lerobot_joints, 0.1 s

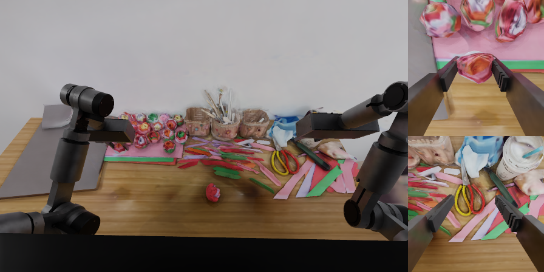R joints 142 -84 -86 -104 5 131 -3, 544 -333 167, 43 0 -90, 0 -100 0, 57. L joints -117 -102 109 -102 9 119 -17, 567 311 68, 23 2 -97, 0 -100 -2, 39. Torso joints 543. Base. Head 0 50. Camera 143 0 653, 64 0 -77, 2 -100 1
{"right_j1.pos": 141.6, "right_j2.pos": -84.4, "right_j3.pos": -86.4, "right_j4.pos": -104.5, "right_j5.pos": 4.6, "right_j6.pos": 131.0, "right_j7.pos": -2.6, "right_grip.pos": 62, "left_j1.pos": -117.1, "left_j2.pos": -102.0, "left_j3.pos": 109.1, "left_j4.pos": -101.9, "left_j5.pos": 8.7, "left_j6.pos": 119.0, "left_j7.pos": -17.2, "left_grip.pos": 43, "t1.pos": 543.0, "forward.pos": 0.0, "left.pos": 0.0, "turn_left.pos": 0.0, "pan.pos": 0.0, "tilt.pos": 49.9}

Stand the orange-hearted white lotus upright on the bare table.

{"right_j1.pos": 141.6, "right_j2.pos": -84.4, "right_j3.pos": -86.4, "right_j4.pos": -104.5, "right_j5.pos": 4.6, "right_j6.pos": 131.0, "right_j7.pos": -2.6, "right_grip.pos": 62, "left_j1.pos": -110.8, "left_j2.pos": -105.0, "left_j3.pos": 118.2, "left_j4.pos": -107.5, "left_j5.pos": 14.0, "left_j6.pos": 122.1, "left_j7.pos": -21.7, "left_grip.pos": 38, "t1.pos": 543.0, "forward.pos": 0.0, "left.pos": 0.0, "turn_left.pos": 0.0, "pan.pos": 0.0, "tilt.pos": 49.8}
